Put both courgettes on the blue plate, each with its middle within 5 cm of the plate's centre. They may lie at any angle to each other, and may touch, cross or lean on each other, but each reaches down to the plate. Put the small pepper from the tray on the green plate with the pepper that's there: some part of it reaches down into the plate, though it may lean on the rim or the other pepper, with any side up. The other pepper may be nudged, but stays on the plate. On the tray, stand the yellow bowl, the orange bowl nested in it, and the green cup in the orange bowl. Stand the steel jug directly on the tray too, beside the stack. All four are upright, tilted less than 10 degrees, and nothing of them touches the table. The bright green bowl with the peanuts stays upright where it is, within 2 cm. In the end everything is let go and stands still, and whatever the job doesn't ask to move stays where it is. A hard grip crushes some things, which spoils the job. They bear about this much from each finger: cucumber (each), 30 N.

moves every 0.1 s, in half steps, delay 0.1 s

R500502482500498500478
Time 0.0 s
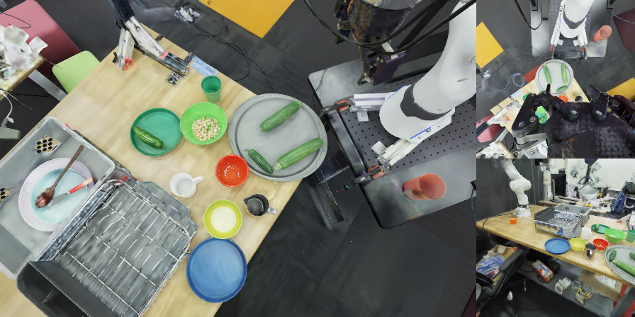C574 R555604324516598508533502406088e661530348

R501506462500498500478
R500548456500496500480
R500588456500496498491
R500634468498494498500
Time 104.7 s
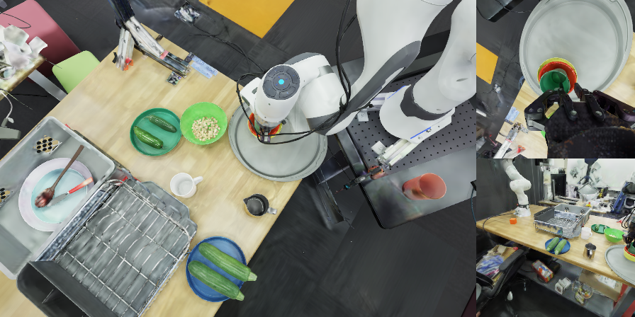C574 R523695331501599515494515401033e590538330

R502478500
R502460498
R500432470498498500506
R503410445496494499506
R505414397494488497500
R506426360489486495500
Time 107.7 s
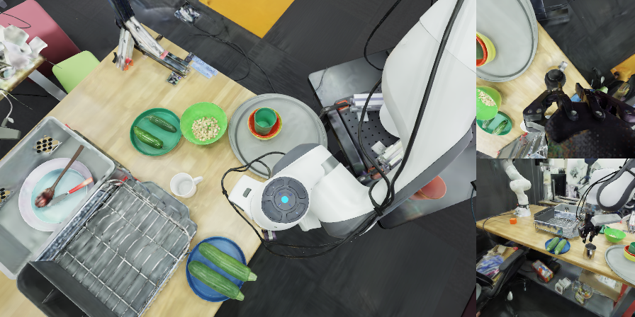C574 R518684260500600500520500402039e590542314

hold
hold
hold
hold
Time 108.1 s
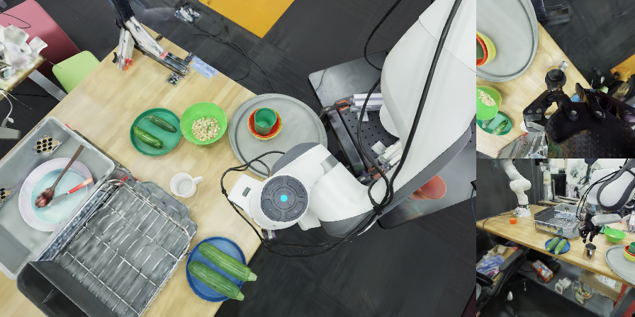C574 R518684260500600500520500402039e589542314

R502518500
R500536502
R500562502
R498584500
R492584499
R488578498
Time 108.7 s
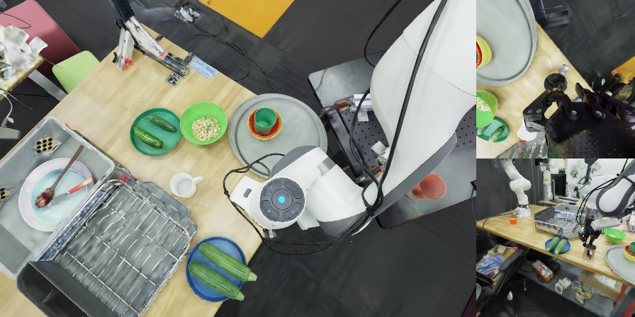C574 R520691260502600500520499402039e587544312

R483552496
R483528496501500506500
R483512496503498508500
R483504496503498508500
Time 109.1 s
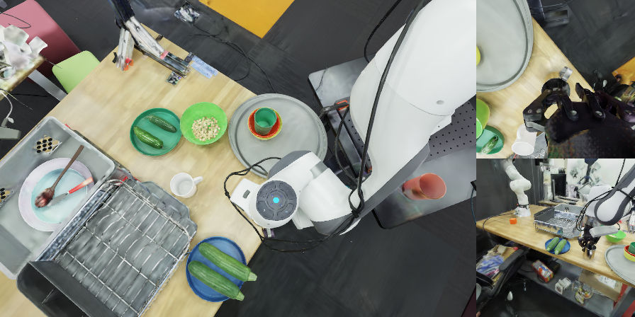C574 R520699260503600499519498402039e583549310

R486502498503498508500
R488504500503498506500
R492504501
R494504501
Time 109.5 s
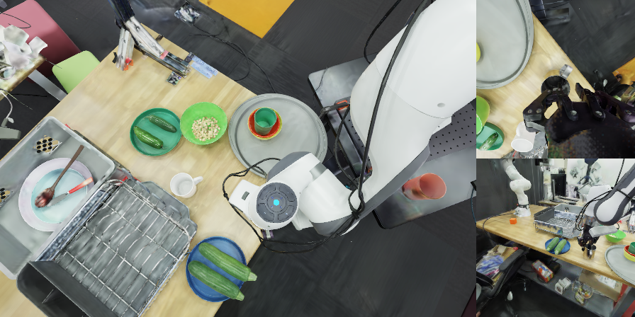C574 R519699260501600500521500402039e583549310

R496504501
hold
hold
hold
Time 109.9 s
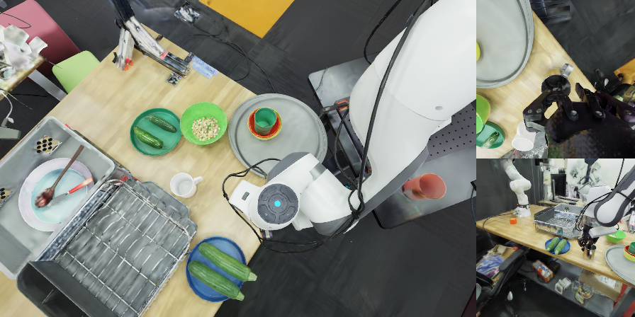C574 R518699260500600500520500402039e583550309

hold
hold
R502500500500500500462
R502498500500500500462
R502500500500500500465
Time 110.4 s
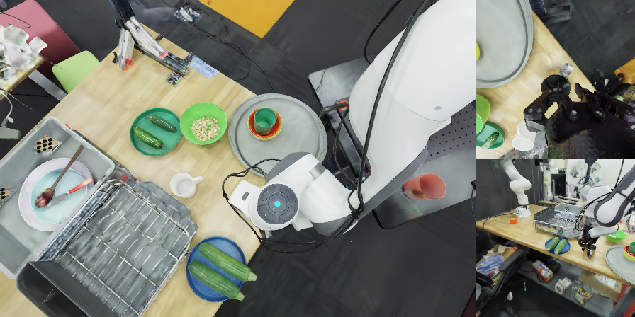C574 R518699260500600500520500402026e582550309

R502500500500500500475
R502500500500500500485
R502498500500500500495
R502484500
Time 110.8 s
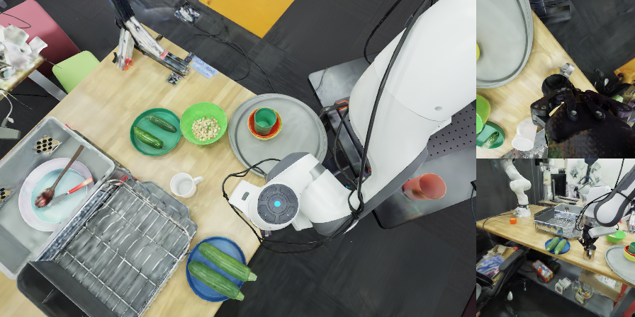C574 R518699260500600500520500402005e583549309

R502468500
R502442500
R502418502
R506412503
R513414506
R517436508
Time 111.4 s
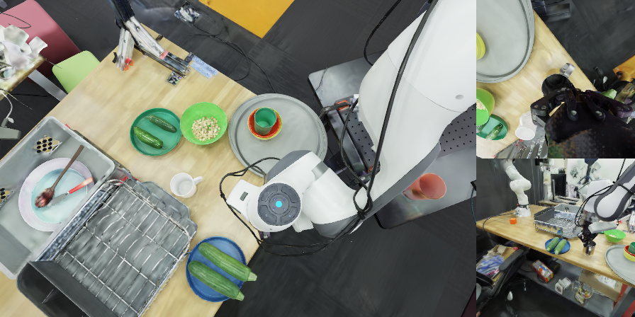C574 R516691259498600500520501402005e586546311

R521458509
R524476511
R523484509499502494496
R521486509499502494496
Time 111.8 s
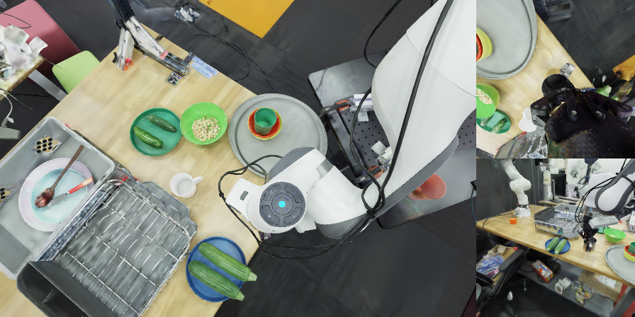C574 R516687259498600501520501402005e588544312

R517484506
R511484505
R504488503
R500494502
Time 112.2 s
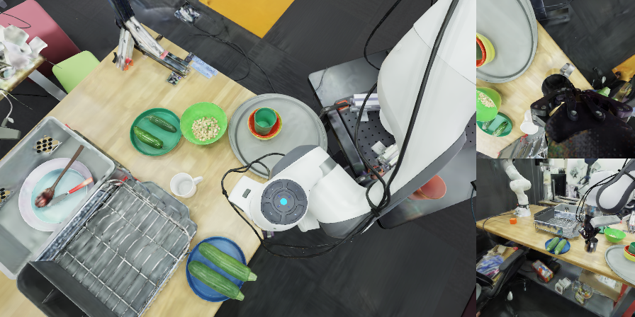C574 R518686260500600501519501402005e589542313

hold
R498504500
R498506498
R498506498
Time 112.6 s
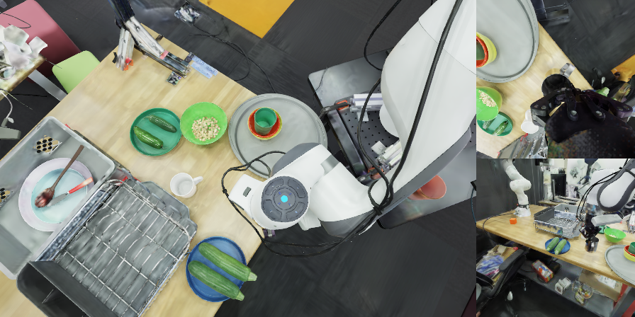C574 R519685260500600500520500402005e590542313

R498504496
R498504496
R498504496
R498504496
R498504496
R498504496
R498504496
R496504497
R496502497
R496502497
R496500497
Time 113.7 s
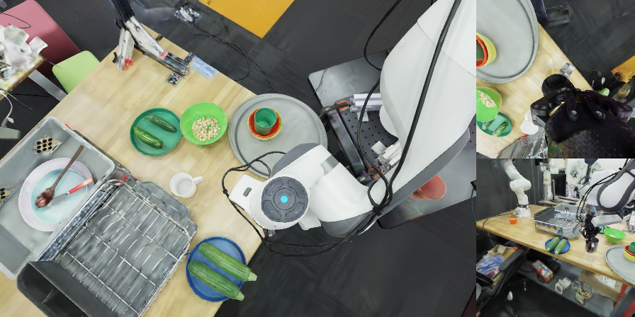C574 R519685260501600500520500402005e590542313

R496500497
R496500499
hold
hold
hold
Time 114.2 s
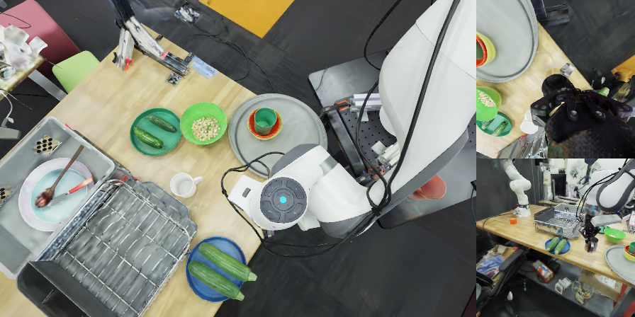C574 R518685260501600500520500402005e589542313

hold
R506500519500504500496
R511500537500508500496
R524500576500518500496
R536498608500526502496
R550492643500532502496
R561484664500538502496
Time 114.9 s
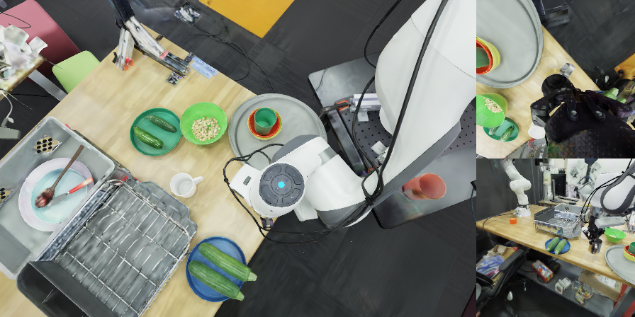C574 R519688269501600500512500401005e590541316

R570486671500540502496
R574492672500542502496
R568518641498534502496
R558540608498526502496
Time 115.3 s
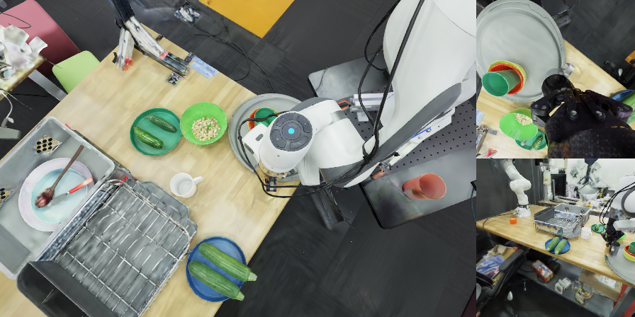C574 R527690296501600501492501400005e594537323

R542550561498516502496
R528552529500508502496
R515536508
R508522501
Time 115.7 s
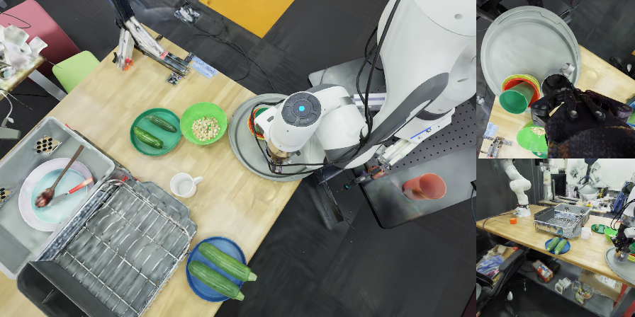C574 R531697303500600500486500401005e592537324

R506508499
hold
hold
hold
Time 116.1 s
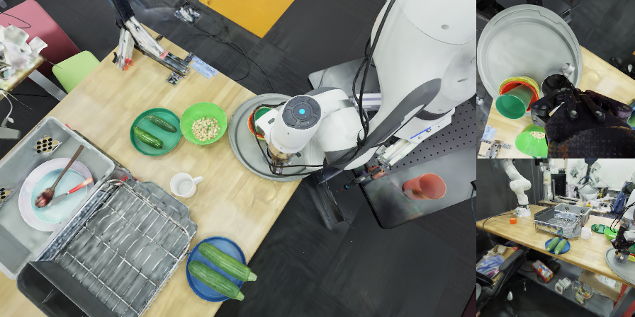C574 R532699303500600500486500401005e591538324

R502496502
R502498502
R502498502
R502498502
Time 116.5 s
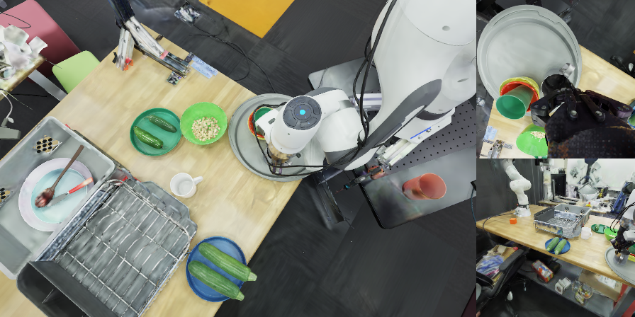C574 R531699303500600500485500401005e591538323

R502498504
R502498502
R502498502
R504498501
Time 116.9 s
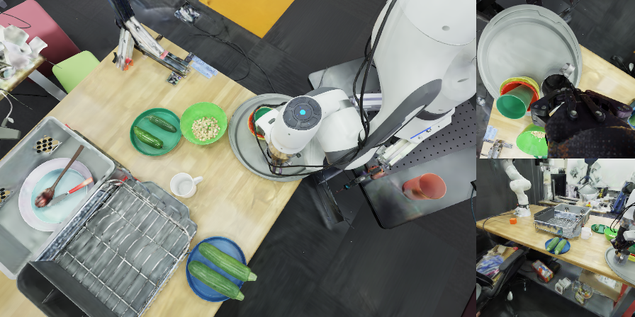C574 R532699303500600500485500401005e591538323

R502498502
R502496502
hold
hold
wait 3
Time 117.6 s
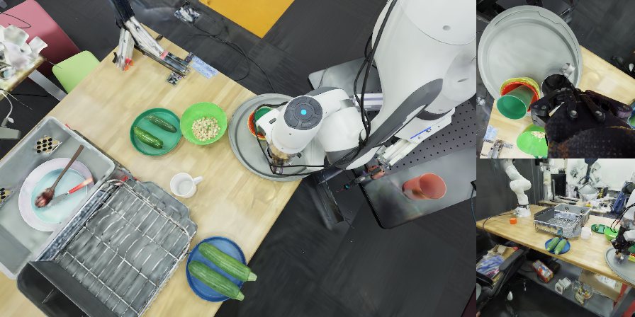C574 R532699303500600500485500401005e591538323

hold
hold
hold
hold
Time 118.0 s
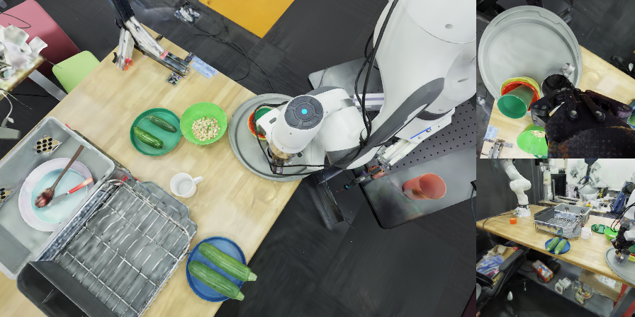C574 R532698303500600500485500401005e591538324

hold
R500502500500500498528
R500502500500500498528
R500502500500500498526
R502502498500500498516
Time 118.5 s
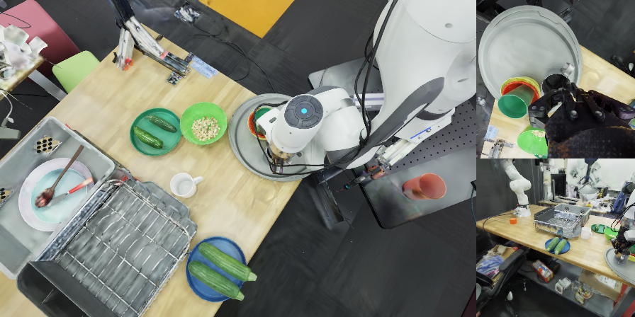C574 R532698304500600500485500401026e591538324

R502502498500500498507
R502502498
hold
hold
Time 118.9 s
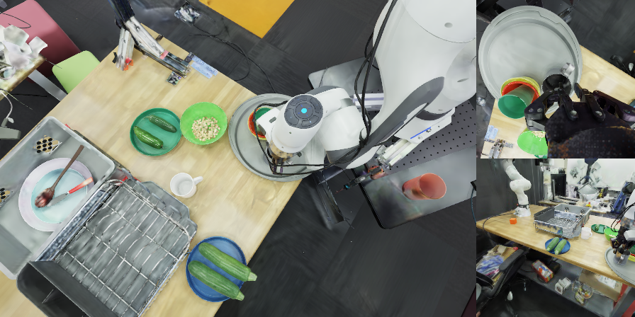C574 R532698303500600500485500401033e591538324

hold
hold
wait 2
R498478498
R498454498
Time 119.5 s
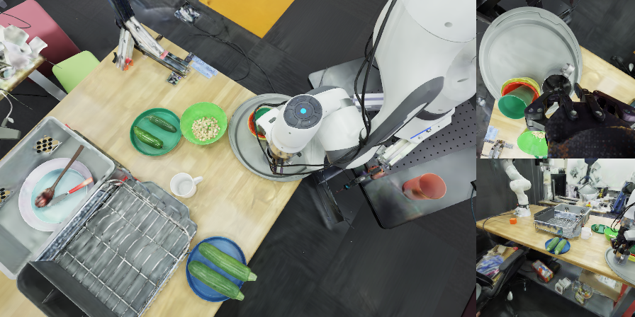C574 R532698303501600500485501401033e593537324

R512410502498500500540
R527370509498500502540
R570354523498500502540
R611350536498500502540
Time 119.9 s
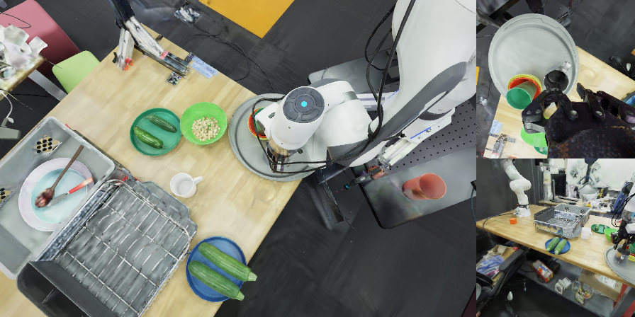C574 R532688303501600501485501401050e601533327

R641362545498500502534
R649374546499500504525
R628398538497500504515
R605420531497500506506
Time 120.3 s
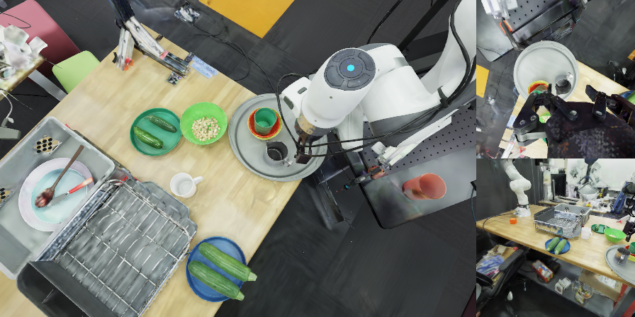C574 R550667310503600502485502401089e631525337

R569450517495500507500
R539474507495500505500
R520490499
R509500495
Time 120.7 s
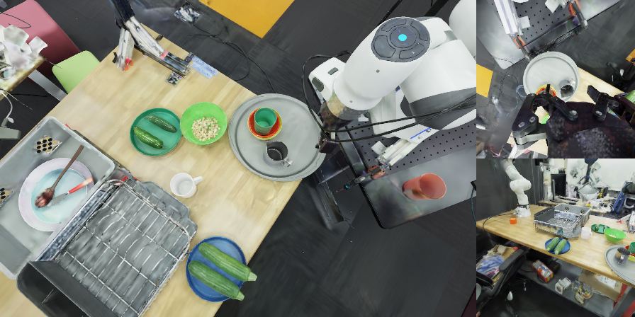C574 R557660313500600501485502401089e649526343

R505502493
R503502494
R501502494
R501500494
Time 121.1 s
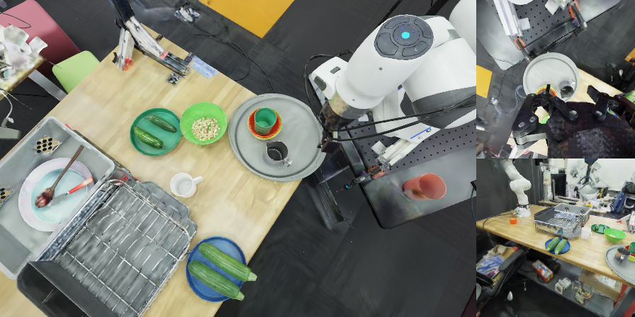C574 R558661313501600501485501401089e650526343

R499500496
hold
hold
hold
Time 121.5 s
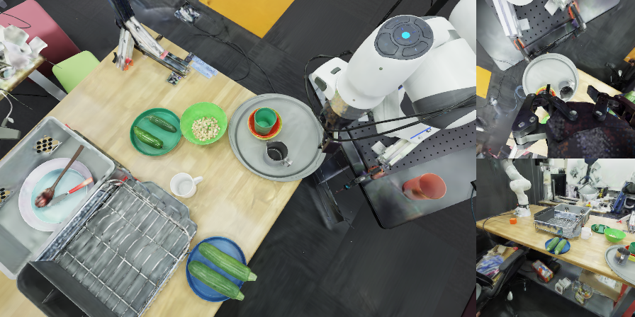C574 R558661312501600500485500401089e650526343

hold
hold
hold
hold
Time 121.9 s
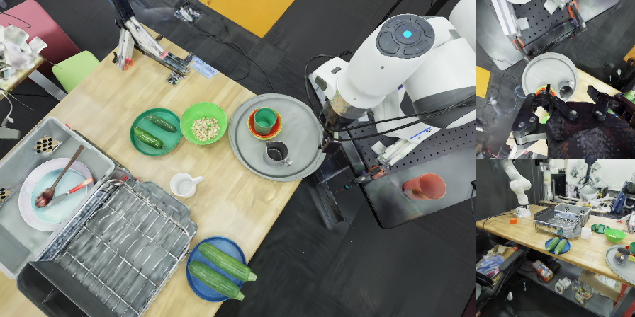C574 R558661312500600500485500401089e650526343

hold
hold
hold
hold
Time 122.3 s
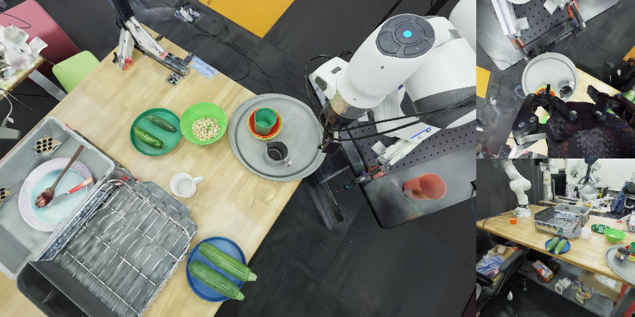C574 R558661312500600500485500401089e650526343

hold
hold
hold
hold
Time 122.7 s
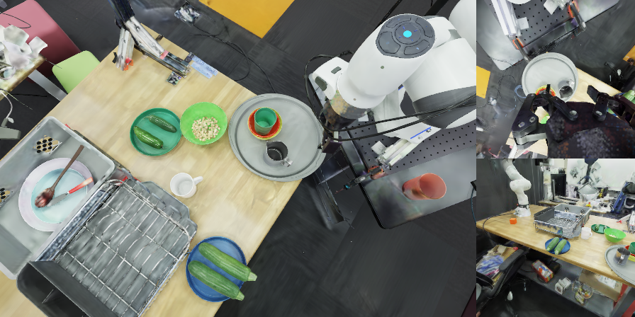C574 R558661312500600500485500401089e650526343

hold
hold
